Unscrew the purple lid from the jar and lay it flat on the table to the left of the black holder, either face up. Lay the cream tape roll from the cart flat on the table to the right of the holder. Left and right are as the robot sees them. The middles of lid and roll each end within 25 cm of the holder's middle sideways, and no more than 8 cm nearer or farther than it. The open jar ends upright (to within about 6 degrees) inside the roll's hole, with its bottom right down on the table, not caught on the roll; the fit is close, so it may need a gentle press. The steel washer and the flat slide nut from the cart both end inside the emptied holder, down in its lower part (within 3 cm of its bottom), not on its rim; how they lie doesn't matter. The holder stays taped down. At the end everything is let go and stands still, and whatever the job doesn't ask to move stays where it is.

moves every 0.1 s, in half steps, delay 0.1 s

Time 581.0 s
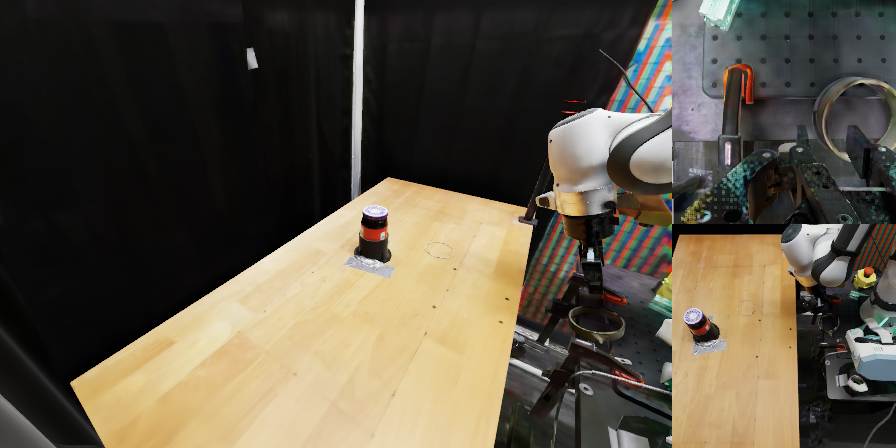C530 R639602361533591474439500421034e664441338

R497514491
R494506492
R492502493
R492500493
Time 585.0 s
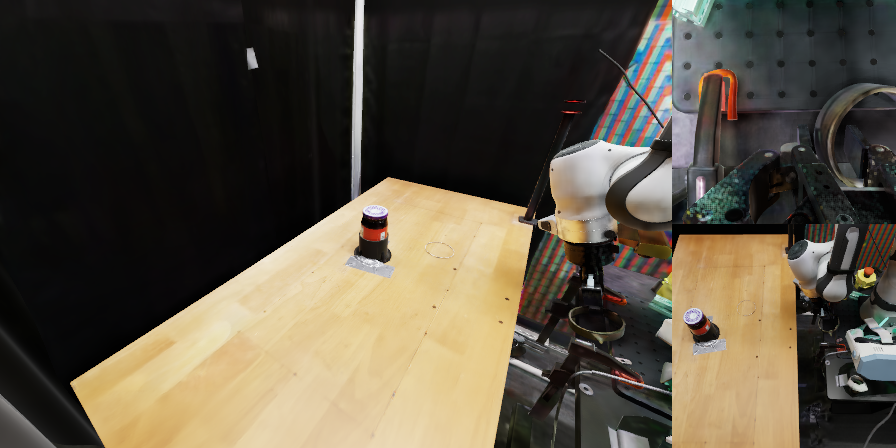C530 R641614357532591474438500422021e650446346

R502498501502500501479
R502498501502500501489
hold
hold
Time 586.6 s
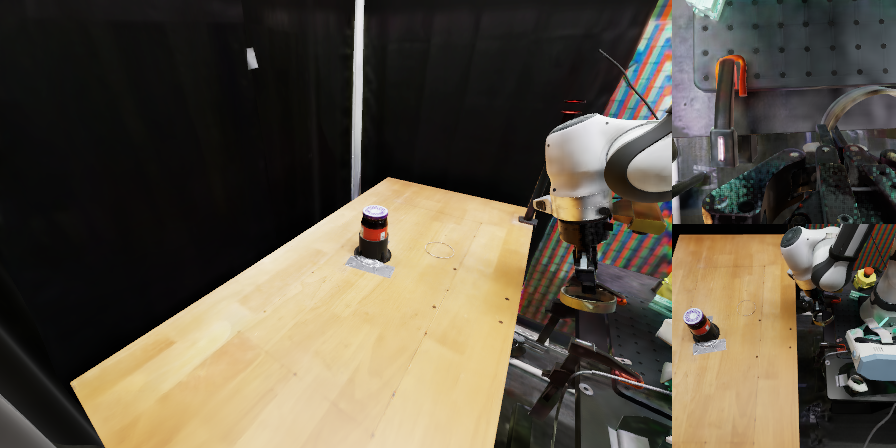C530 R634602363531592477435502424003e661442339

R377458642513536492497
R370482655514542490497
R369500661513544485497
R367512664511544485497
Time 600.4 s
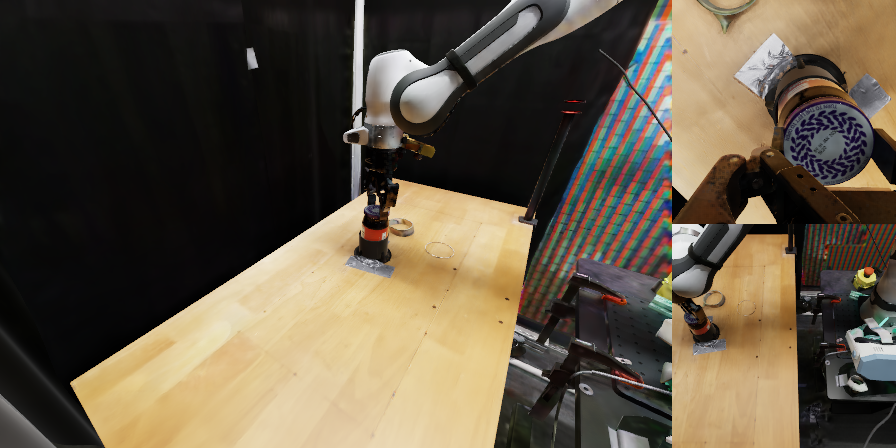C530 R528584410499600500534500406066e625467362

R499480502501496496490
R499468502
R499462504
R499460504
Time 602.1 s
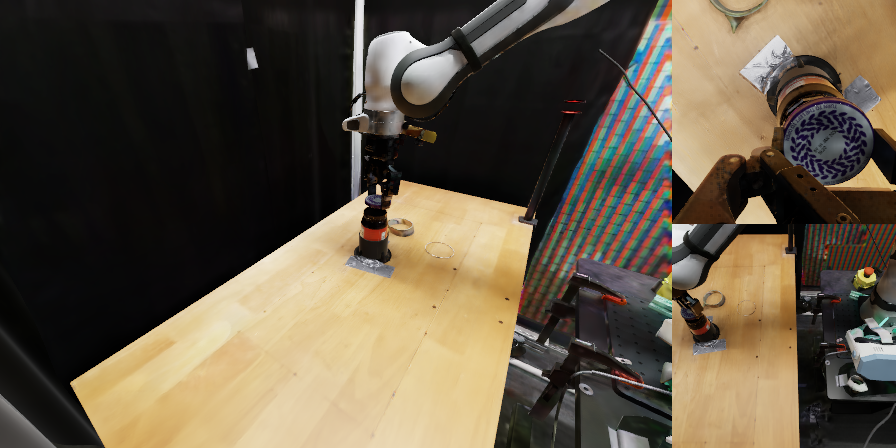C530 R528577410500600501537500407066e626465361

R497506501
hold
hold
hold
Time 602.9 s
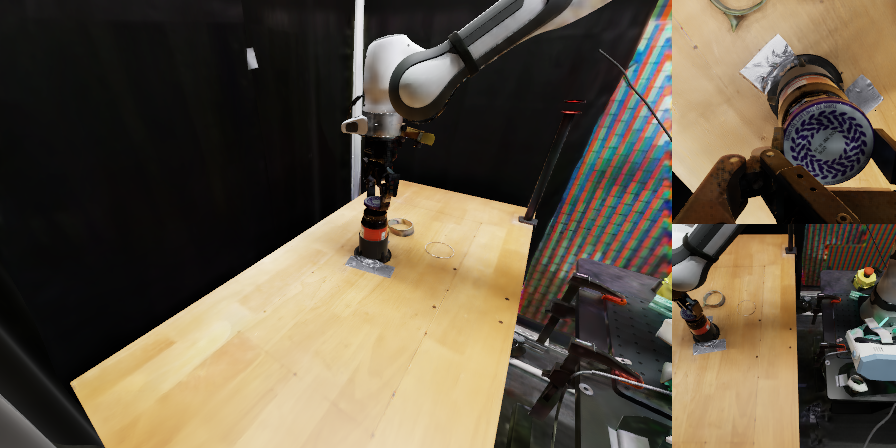C530 R528578410500600500536500407066e625466361

R443496430500544500490
R420496399500562500490
R400516376500576500490
R391538367498582499490
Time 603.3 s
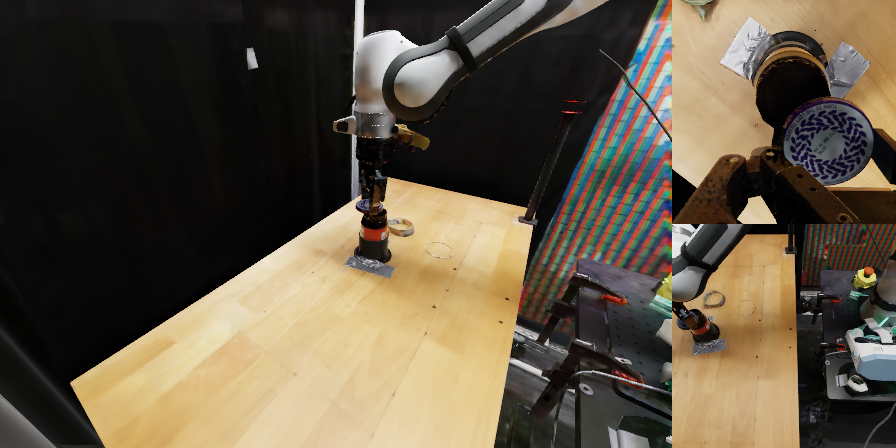C530 R520577401500600501514501401066e622467359

R411582394498568499490
R430618424499550497490
R457640465498530499490
R469646492499518502490
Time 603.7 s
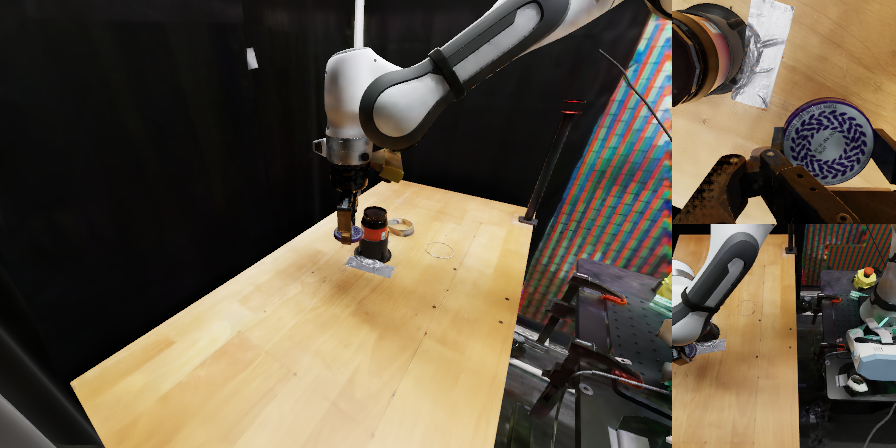C530 R509587382501600501482501402066e613474353

R477632505499510502490
R479614506
R480586502
R479568499
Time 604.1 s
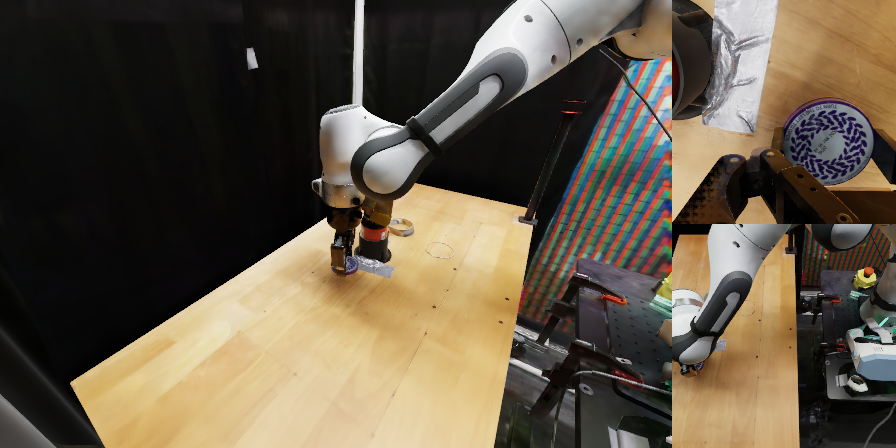C530 R507607382502600499477500403066e607485355

R481548500
R485538501
R487522502
R489512503
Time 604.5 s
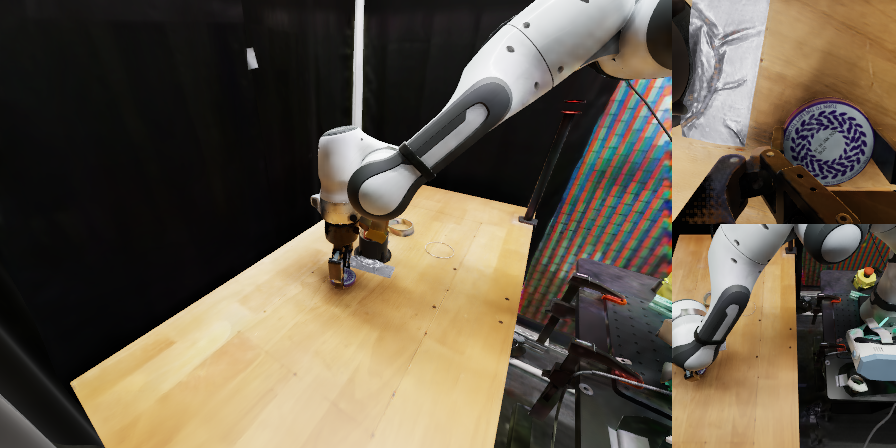C530 R506615381502600499476500403066e604491355

R491506503
R492502504
R493502502
R494502500
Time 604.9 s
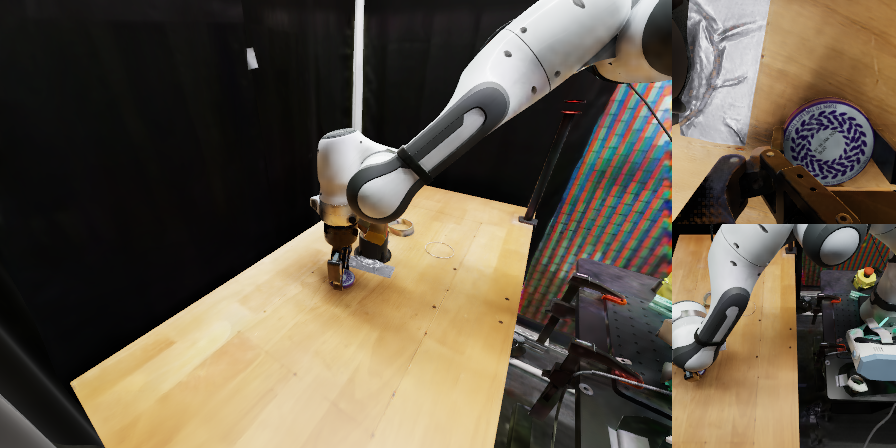C530 R506616382502600500476500403066e604492355

R497502497
hold
hold
hold
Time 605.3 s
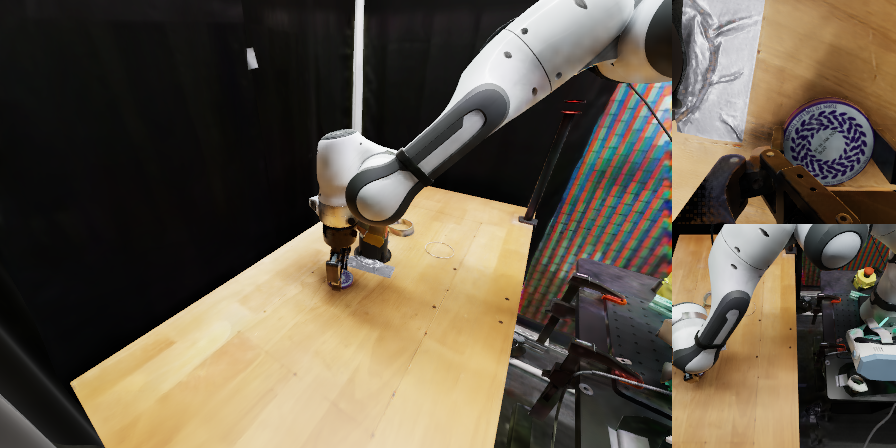C530 R505616381501600500476501403066e603492354

hold
hold
R502500501499498502522
R502500501499498502522
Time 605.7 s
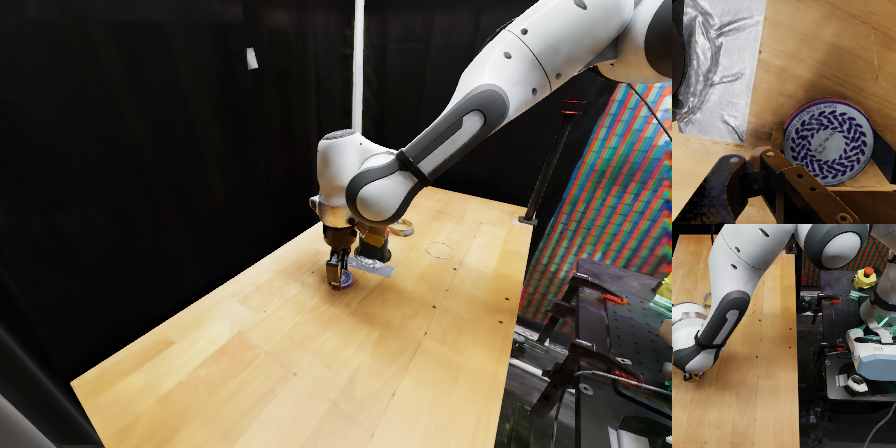C530 R505616382501600501476501403066e603492354

R503478499500498500522
R504456499498500499515
R508406503498506499505
R513360504498512499500
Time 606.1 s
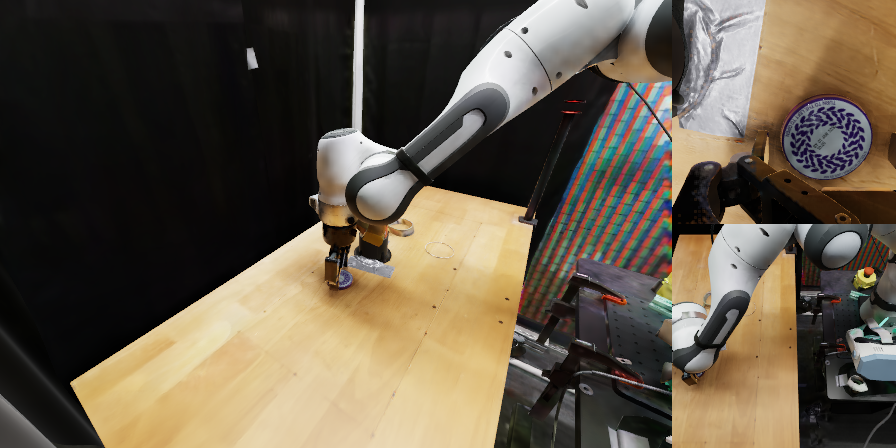C530 R504614382500600501475501403087e604491354

R524316510499518497500
R538288513499524496500
R566298535500532494500
R591322556498540493500
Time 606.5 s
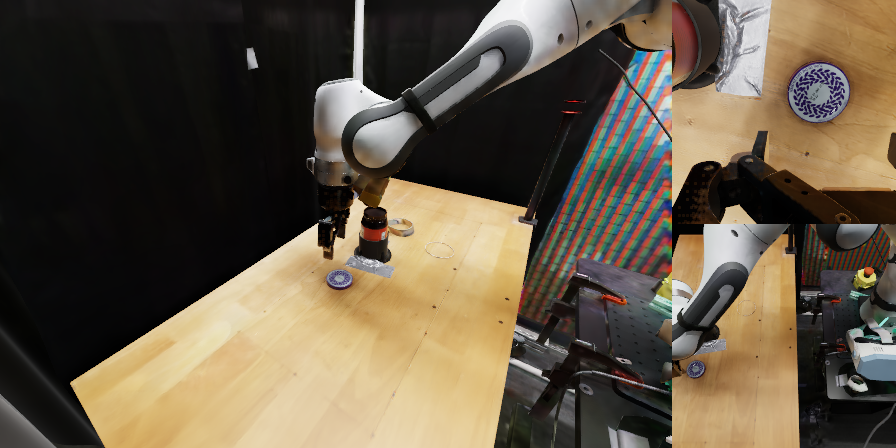C530 R502587385497600501467500406087e610479353

R617382585498544493500
R633434606497544495500
R634486604497540495500
R625516594497538495500
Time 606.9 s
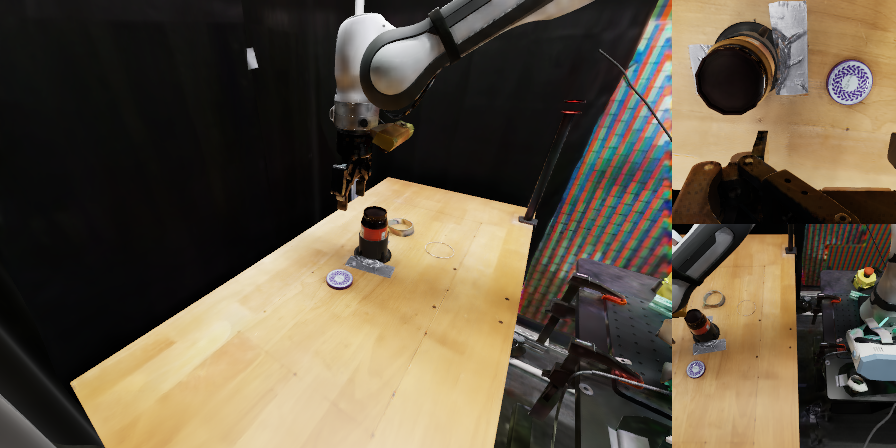C530 R516571402499600501448500414087e619468354

R590548559499528497500
R560568528499520497500
R534580501499512497500
R516586489501508498500
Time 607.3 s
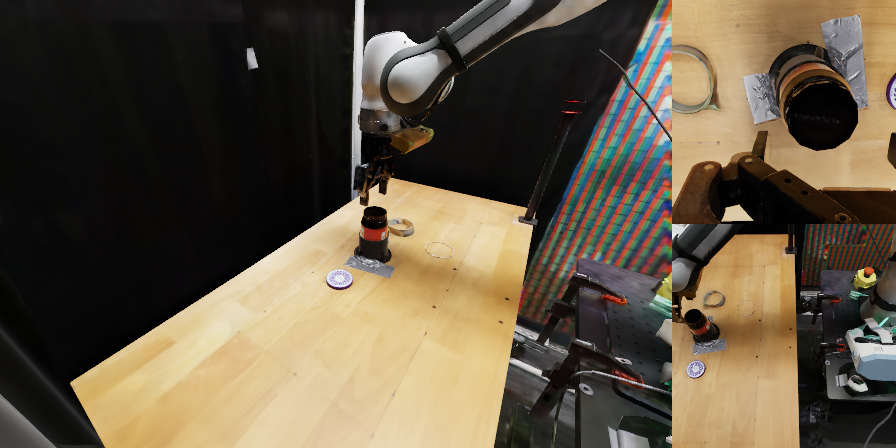C530 R526578411500600500440500420087e622467357

R508584488
R503580491
R503562492
R503548492
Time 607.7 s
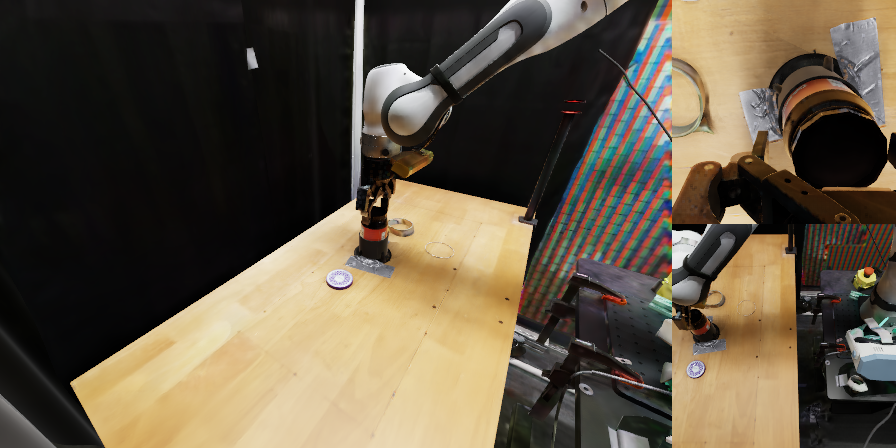C530 R528591411500600500439500421087e619470358

R501526492
R501510492
R501500492
R500496494
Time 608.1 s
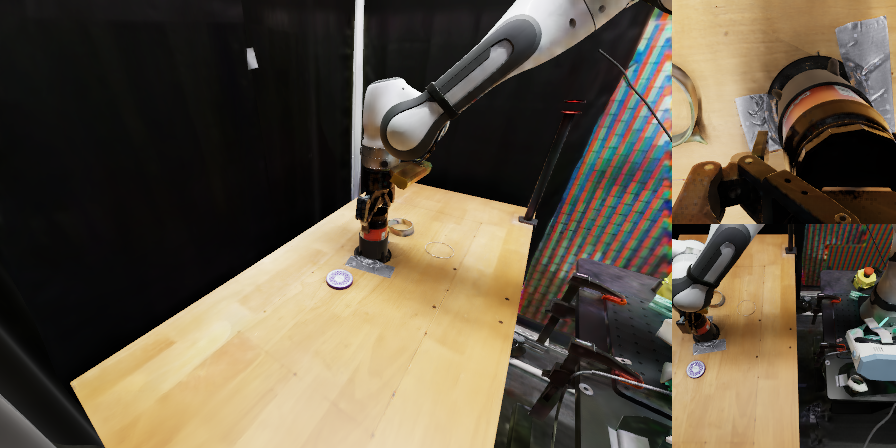C530 R528596411500600500439500421087e617473359

R500496494
R502496494
R502496494
R503496497
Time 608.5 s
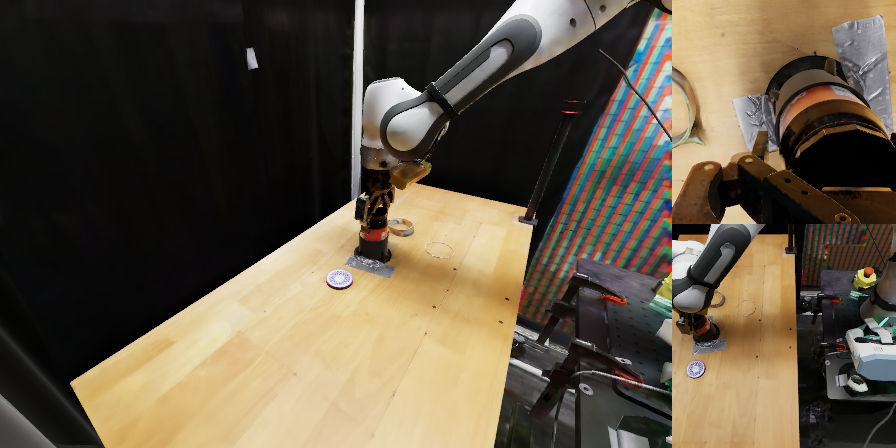C530 R528596410500600500438500422087e617473359

R504496499
R504496499
R504496499
R506498500
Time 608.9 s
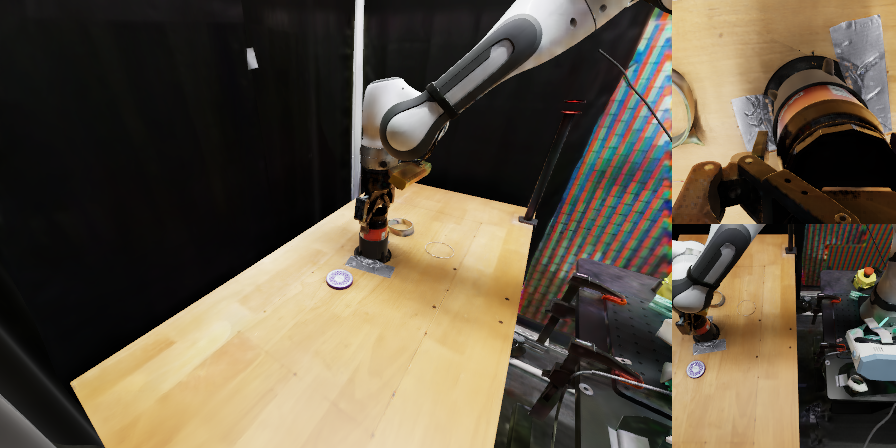C530 R527595410500600500437500422087e617473359

R506498500
R504500499
hold
hold
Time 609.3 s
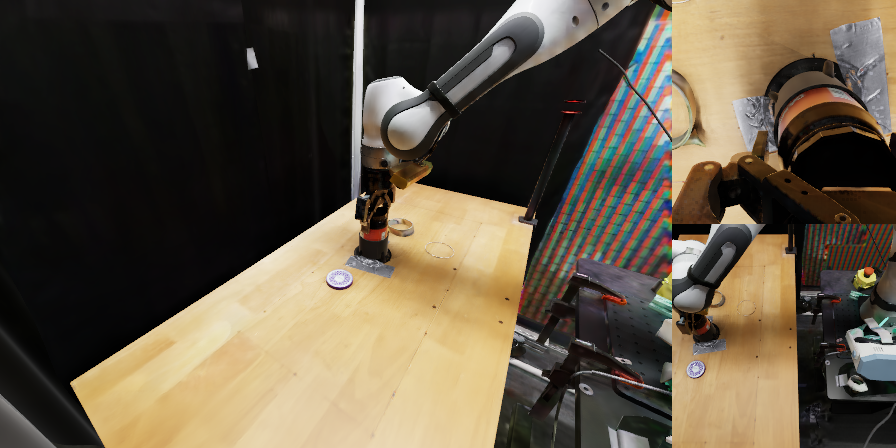C530 R528595410501600500437501422087e618472359

hold
hold
hold
R499500502499500502460
R499500502499500502460
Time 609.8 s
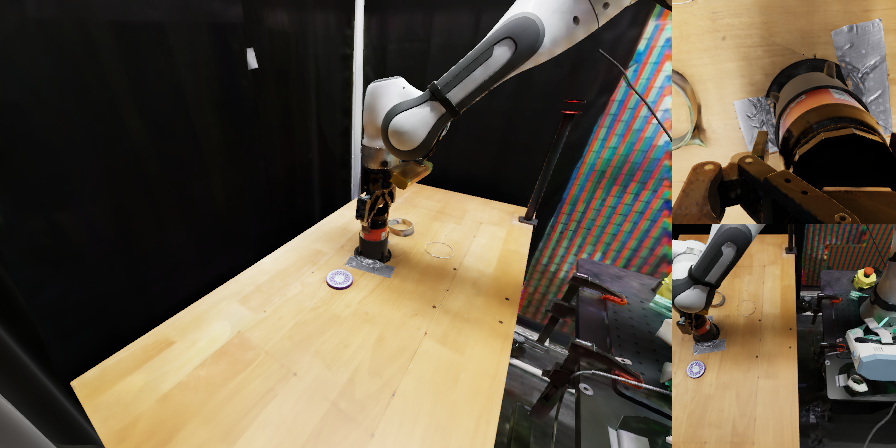C530 R528595410501600501438501422086e618472359

R500500500497500501460
R500500500498500499460
R500500500498500499460
R500500500498500499460
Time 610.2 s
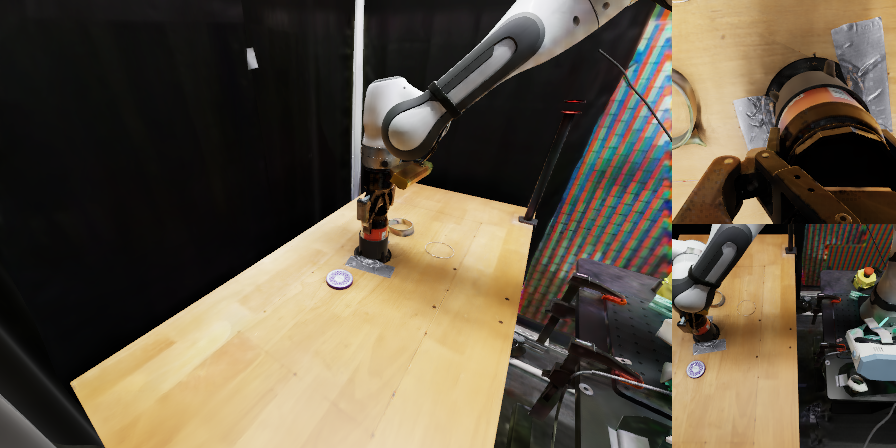C530 R528595410500600501437501422071e618472359

R500500500498500499460
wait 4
R500482500
R500462500
R500436500
R499410502
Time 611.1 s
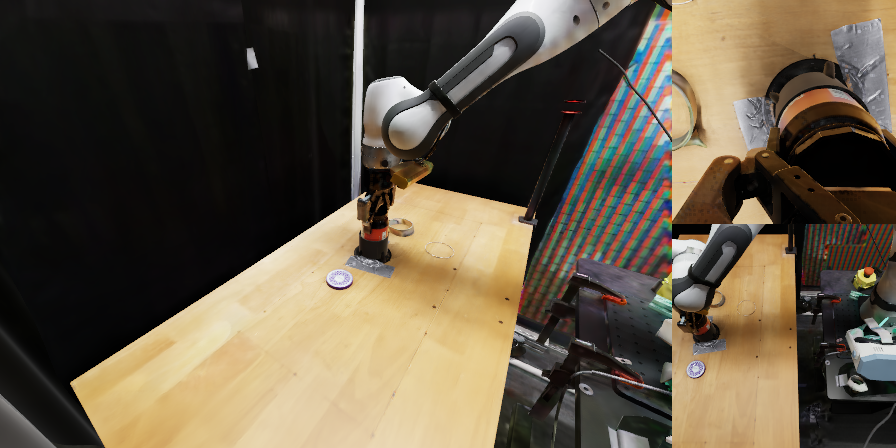C530 R528595410501600500437500422071e618471359

R499390502
R499382502
R507382511503498503490
R515386520504498506490
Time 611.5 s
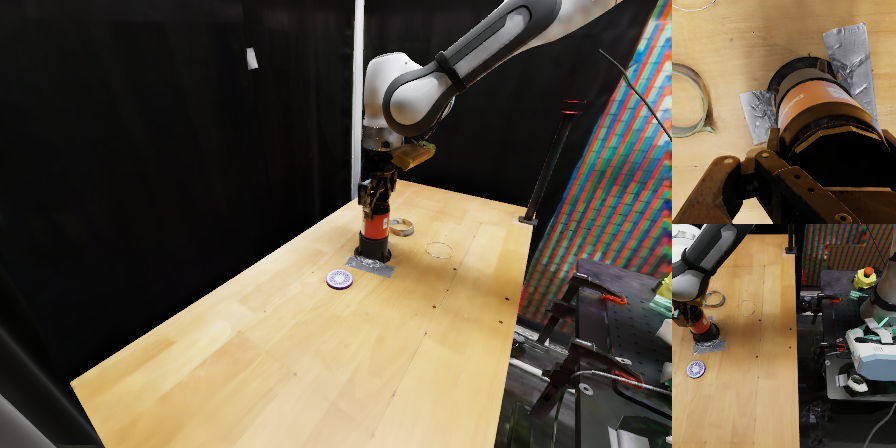C530 R528583410501600499437500422071e622467357

R540416549509498511490
R566444573513498517490
R596470599518498523490
R611486615522498528490
